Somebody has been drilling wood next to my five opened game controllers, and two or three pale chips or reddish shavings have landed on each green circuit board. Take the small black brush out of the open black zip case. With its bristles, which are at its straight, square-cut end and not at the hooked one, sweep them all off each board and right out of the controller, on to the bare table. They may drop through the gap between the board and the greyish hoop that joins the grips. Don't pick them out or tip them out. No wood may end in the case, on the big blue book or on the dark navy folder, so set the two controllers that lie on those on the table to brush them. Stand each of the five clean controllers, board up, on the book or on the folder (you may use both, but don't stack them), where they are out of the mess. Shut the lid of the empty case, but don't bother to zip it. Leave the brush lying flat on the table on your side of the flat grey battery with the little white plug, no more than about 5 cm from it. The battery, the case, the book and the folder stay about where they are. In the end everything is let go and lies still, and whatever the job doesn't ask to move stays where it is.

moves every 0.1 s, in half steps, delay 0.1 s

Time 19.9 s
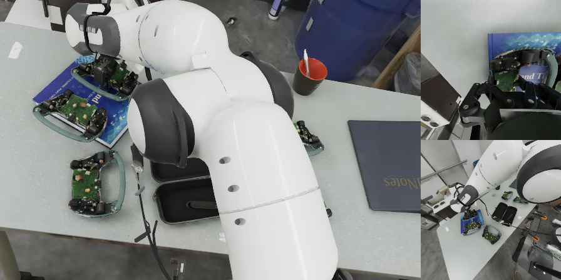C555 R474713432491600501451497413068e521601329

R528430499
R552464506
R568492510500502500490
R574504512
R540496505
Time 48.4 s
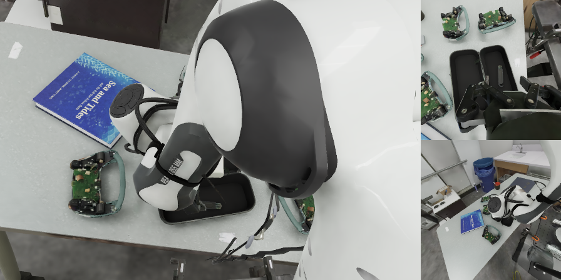C555 R535704350550586499500499400081e534547297

hold
hold
R499506499501500501460
R500512500500500503460
R501516499500500500460
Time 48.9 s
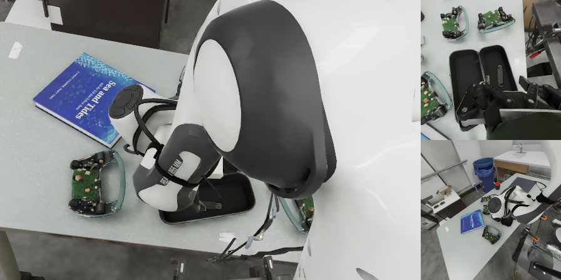C555 R535705349550587499499500400073e533547297

R501516501500500500465
R500514503500500500475
R500512503500500500485
R500514503500498500494
R500516503
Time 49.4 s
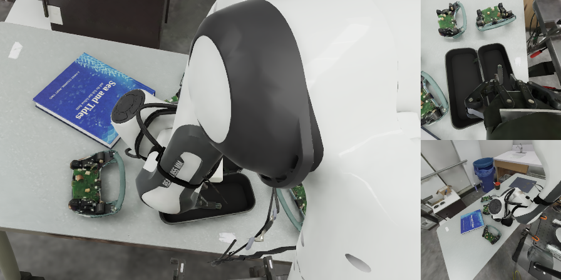C555 R535708349550587499499499400033e533549300

R501514501
R500514503
R500514503
R500516503
R500514503
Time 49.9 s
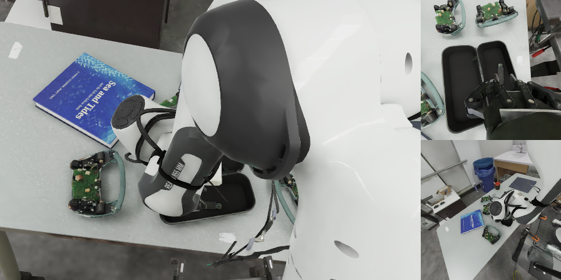C555 R535712349550587499500499400033e532551302

R500514503
R499514501
R499516501
R500514503
R500512503
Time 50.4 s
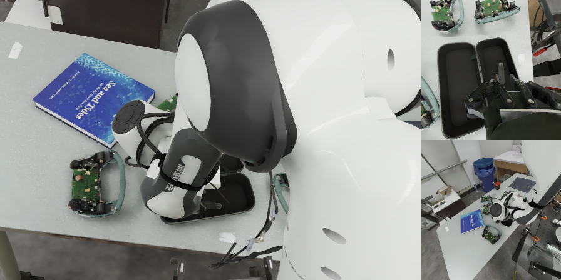C555 R535715349550587499500499400033e531553305

R500514503
R499516501
R499516501
R500512503
R500510503
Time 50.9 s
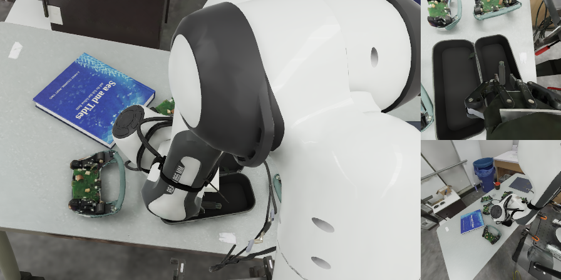C555 R535718349550587499500499400033e530556307

R500508503
R499508501
R499506501
R499506501
R500506503
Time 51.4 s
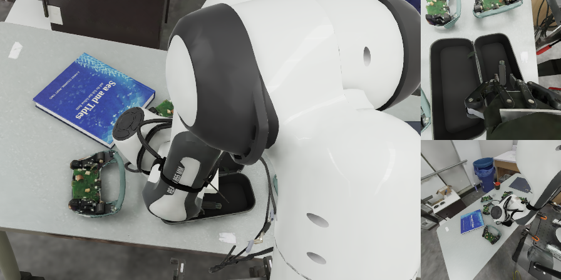C555 R535720349550587499500499400033e529557308

R500506503
R500506500
R499506501
R499506501
R500500500
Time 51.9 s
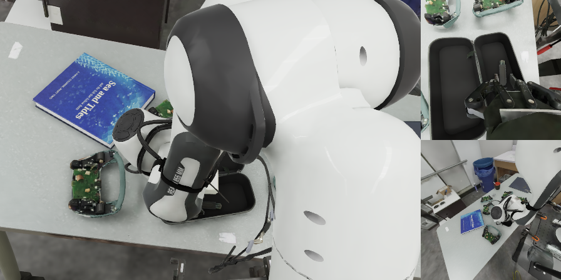C555 R535720349550587499500499400033e529557309

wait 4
R499500501
R499500501500500500466
R499500501500500500466
R500500500500500500470
R501500496500500500480
R500500497500500500481
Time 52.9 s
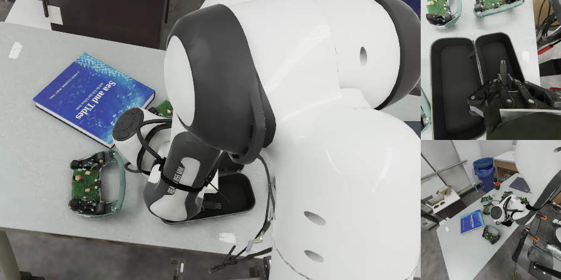C555 R535720350550587500500499400018e529557308

R500500497500500500481
R500500500500500500481
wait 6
R500484500
R500466500
R500440500
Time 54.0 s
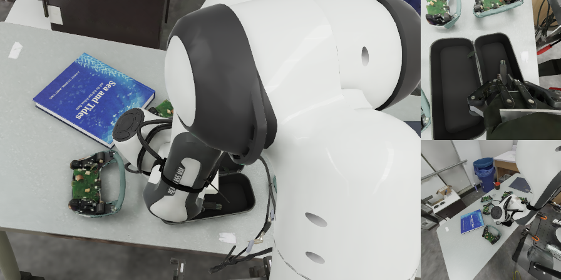C555 R535719349550587500500499400018e530556307

R500428500
R501426499
R501428499
R501458499
R500486500
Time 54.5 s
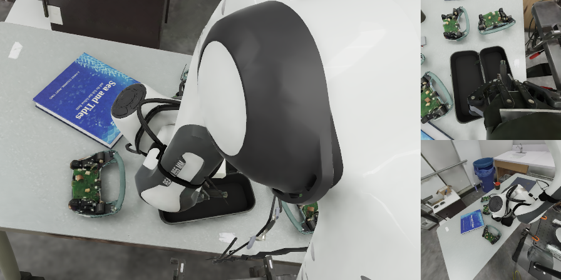C555 R535702349550587500500500400018e534546296

R501506501
R500502506
R500498506
hold
hold
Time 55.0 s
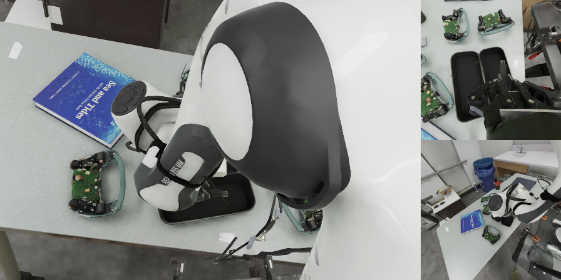C555 R535702349550587499500499400018e534545294

R472496504500498508490
R444494504499498516490
R426490502498498520490
R429490502498498520490
R429494505499496521490
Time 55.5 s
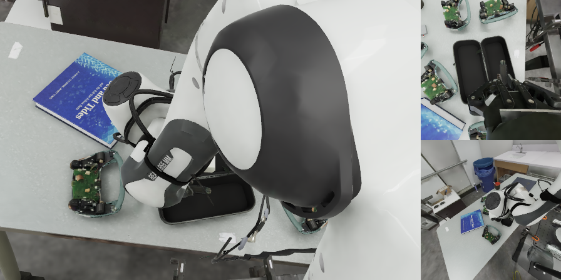C555 R525701350542591500502499400018e535544293

R459496502499498513490
R458496501497498511490
R442494503498498517490
R422492503498498523490
R455494501499498513490
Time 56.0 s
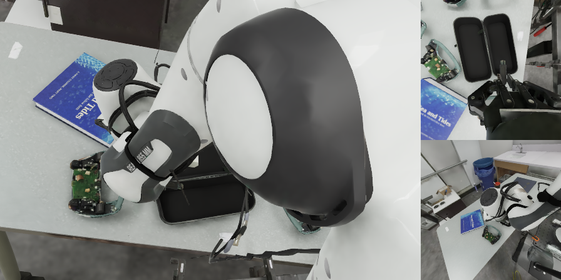C555 R508699351525597500505499400018e534544292

R458496501499498513490
R442494503498498517490
R422492503498498523490
R453498503498498514490
R456500503498498514490
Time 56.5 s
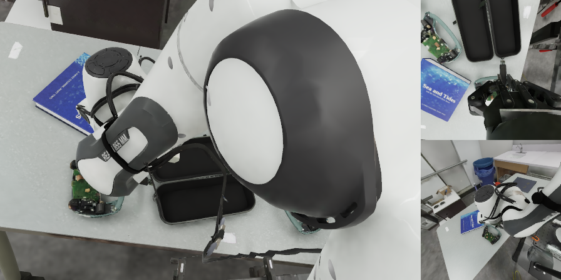C555 R493697352511599500507499400018e534544292

R442498503498498517490
R422492503498496523490
R452496501498498514490
R455498504498498514490
R441496504498498517490
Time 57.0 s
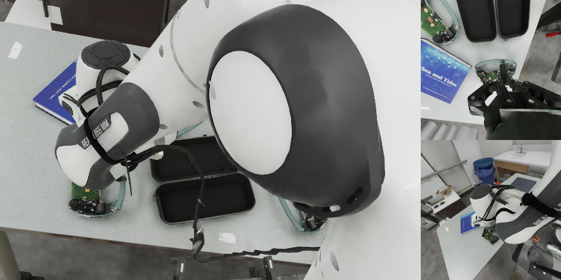C555 R479696353497600498510499400018e534545295

R425494503498498520490
R453496503499498513490
R465498502500498511490
R463498501499498513490
R462498502497498511490
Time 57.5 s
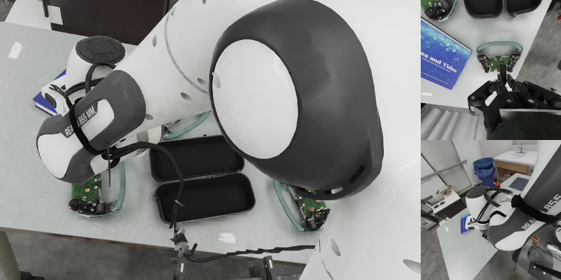C555 R466694353484599498512500401018e535548299

R472500504499500507490
R476500502500500506490
R480500498500500506490
R483500500499500504490
R486500503499500504490
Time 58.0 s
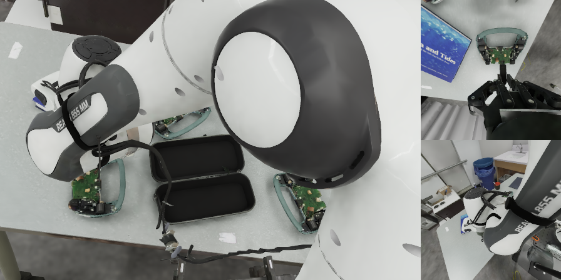C555 R459693354478597497513500401018e535549301

R484500502499500504490
R484500499497498506490
R489500500
R496502502
hold
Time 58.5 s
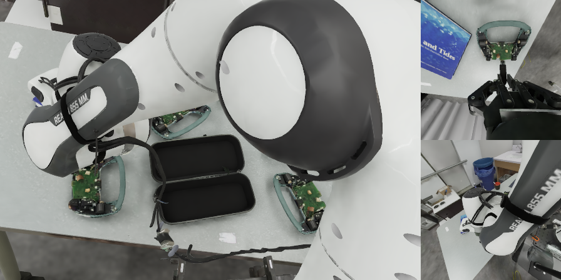C555 R456693354475597496514499401018e536551303

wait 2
R499516513
R499530527
R500540538
R498538537
R498530520
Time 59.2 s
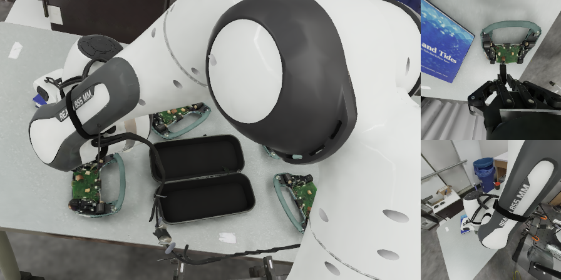C555 R457699359474597495514499401018e535555308

R497528506
R500520500
R500514503
R504506504
R509504503
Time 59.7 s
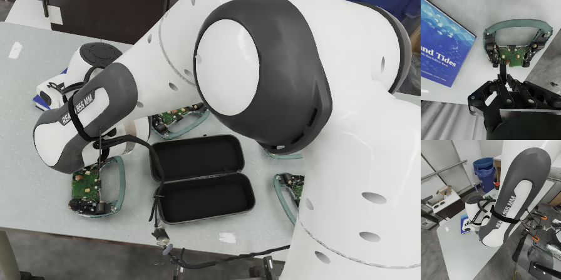C555 R456704361474597495514499401018e534559312

R517506502
R524506504
R530508504
R533510503
R531510502
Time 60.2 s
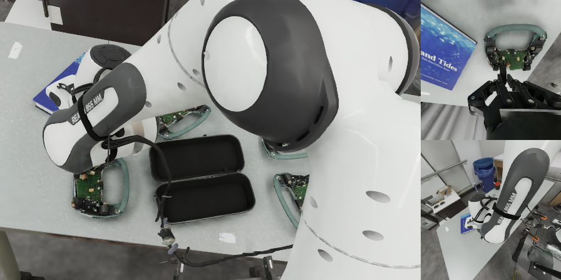C555 R461706361475597495514499401018e536559312

R524506504
R524504501
R526502502
R514482500
R500462500
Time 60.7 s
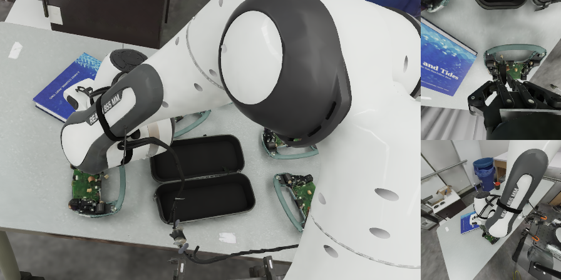C555 R468707362474597496514499401018e539559313

R477464484501492499490
R461480471500482500490
R451494464500478500490
R457494473500478500490
R457490476500478500490
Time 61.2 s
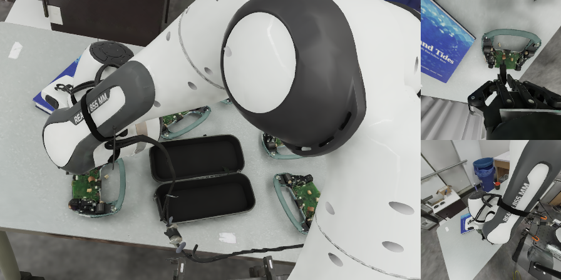C555 R460701357475597493527500404018e538556310

R453490471500480500490
R474506481500480500490
R494520492500478500490
R507522501499488501490
R504514504
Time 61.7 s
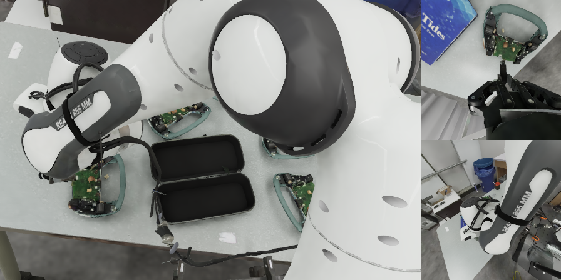C555 R453702351477597488544500410018e536558311

R503502503
R504502504
R519506512
R527510515
R532512516
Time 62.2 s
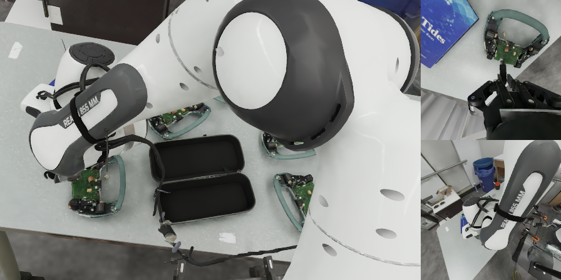C555 R455703353477597488545500411018e538559313

R529512513
R526510514
R529508513
R530508515
R530508515
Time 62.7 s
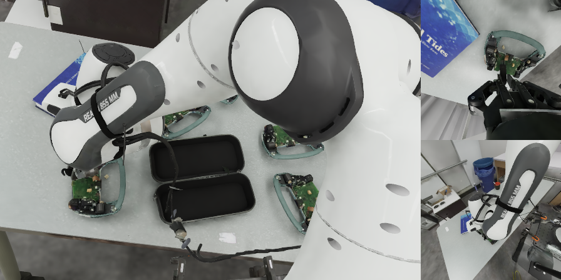C555 R463706357477597488545500411018e542560314

R527508512
R527506512
R514484508
R501464501
R481466485500516497490
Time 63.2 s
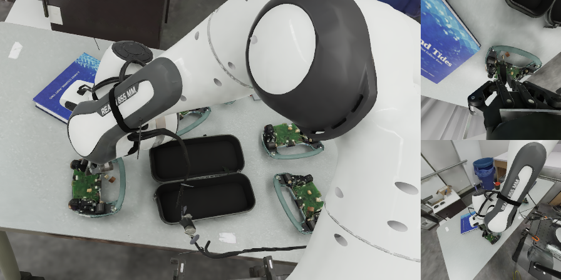C555 R469705360476596488545500411018e545560314

R471484472500534497490
R464500466501538499490
R468498470501538501490
R474492475501538499490
R472492474501538499490
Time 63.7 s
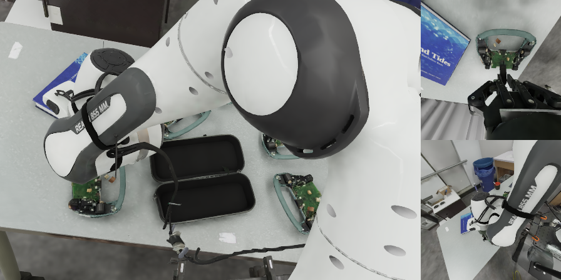C555 R461701354474597495516499401018e538555309

R481508488501538499490
R496522507501538501490
R509524514503522500490
R502516504
R503504500
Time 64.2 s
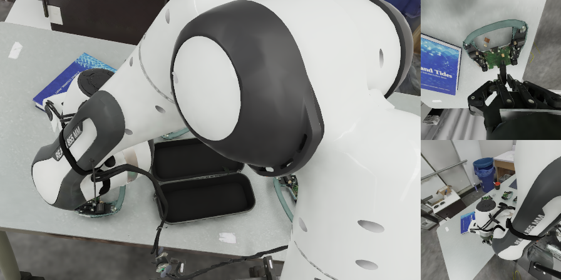C555 R458704352474597503489500401018e529555306

R510502501
R521504501
R527506498
R528504496
R530506495
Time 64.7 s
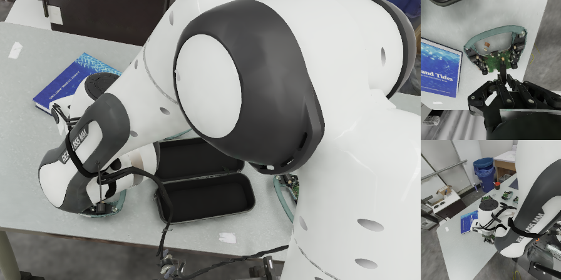C555 R462706352475597503489500401018e530555306

R528504496
R527504498
R527502498
R527500495
R514480497
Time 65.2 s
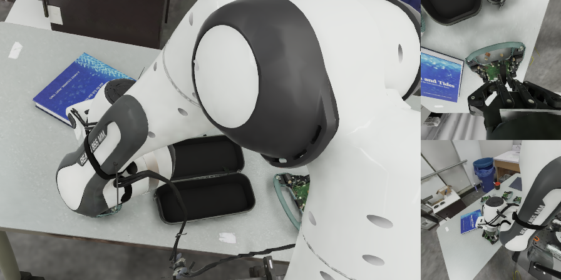C555 R469707351475597503489500401018e533554306

R501460499
R480450500
R469452501
R448444506
R439428511
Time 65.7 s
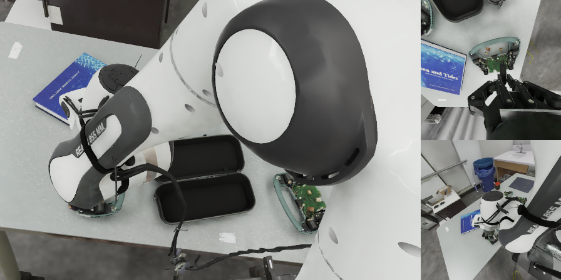C555 R465697352474597503489501401018e536549301

R461452507
R492486500
R508512500
R503504503
hold
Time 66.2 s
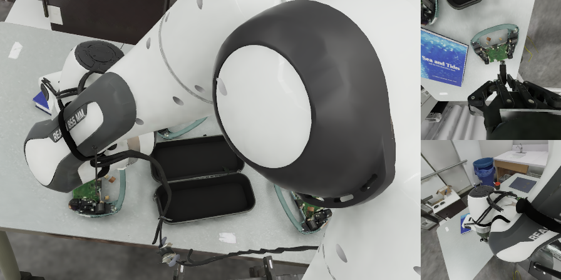C555 R459690353474597503489500401018e535547297

hold
hold
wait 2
R508500521499506501490e503504508
R525502581497522503490e506516525
R556506658494542503490e510534551
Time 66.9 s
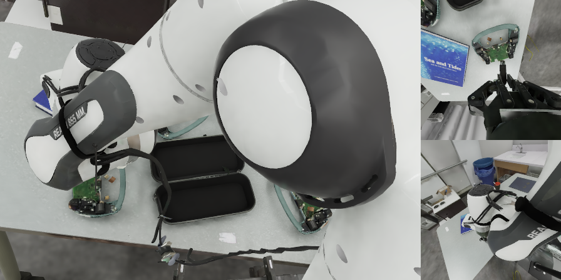C555 R460689356474596504484500401018e535548298

R593516713494554503490e512552572
R627522729497558500490e512562575
R651522716500558497490e510562568
R655518683500552497490e507558556
R632512637503538497490e505548544
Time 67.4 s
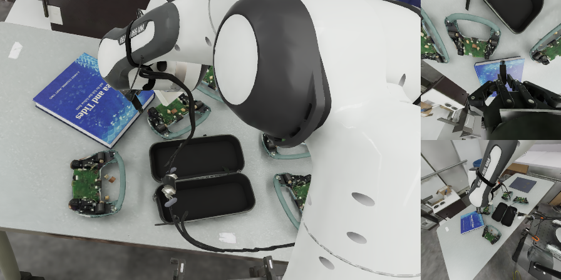C555 R493693410479597515437498423018e539559313

R580506579501522499490e501530525
R522504526499508499490e496512510
R494502503
R494502500
R504502501
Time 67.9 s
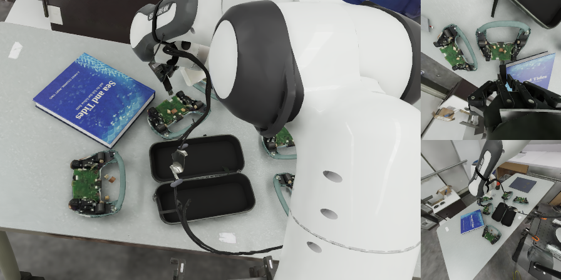C555 R507693424482597518426499433018e540565318

hold
hold
hold
R513518501
R527534504
R537542508
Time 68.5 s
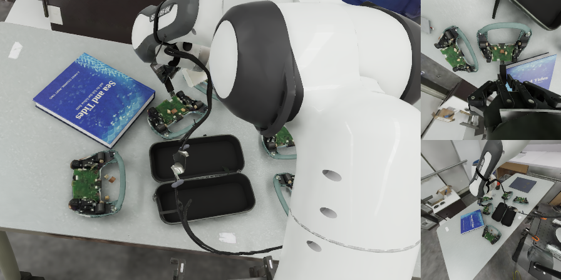C555 R509696424483597518426499432018e540566319

R533538506
R513528504
R500526503
R494520503
R499512501
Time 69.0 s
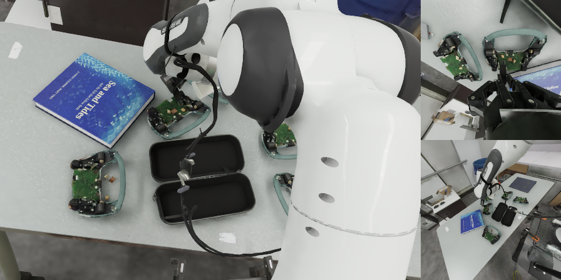C555 R515705425483597518426499432018e543571322

R504504498
R507502496
R511504488
R514504483
R514502480
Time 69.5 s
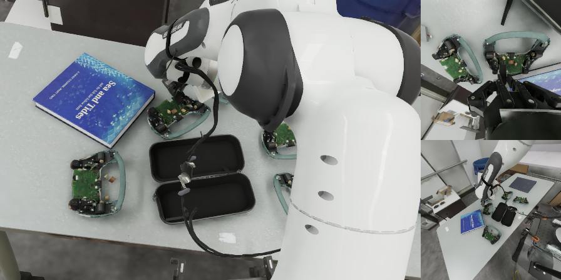C555 R516706423483597518426499432018e543571323

R516504480
R515502481
R515500481
R507478490
R500460497
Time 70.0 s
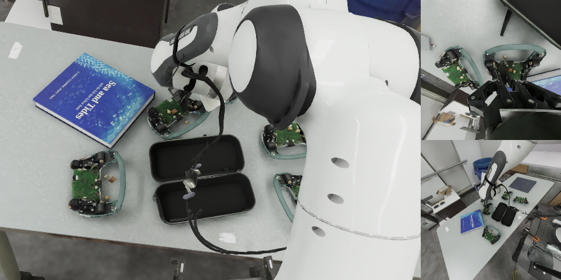C555 R520707419483597518426499433018e545569321

R472464509501516501490
R451482514500532500490
R434498517501538499490
R438496521501538499490
R481506517501536499490
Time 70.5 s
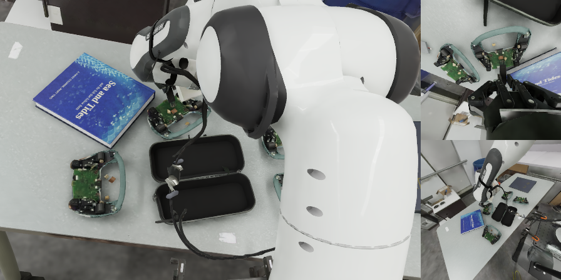C555 R511701421486597521415499448018e537567319

R509522511500538497490
R516524504500522497490
R500512503
R500500497
R507500493
